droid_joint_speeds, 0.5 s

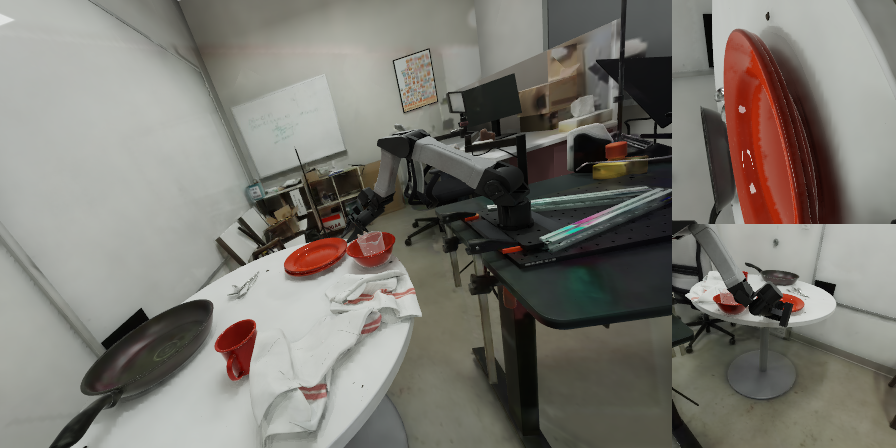R joints -49 150 92 17 -58 54, 459 -280 44, 90 25 -35, -34 -8 -94, 27. Camera 280 567 391, 22 -93 -30, -94 -12 -30

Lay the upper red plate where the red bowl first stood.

[0.00, 0.00, 0.01, 0.00, 0.00, 0.00, 0.63]
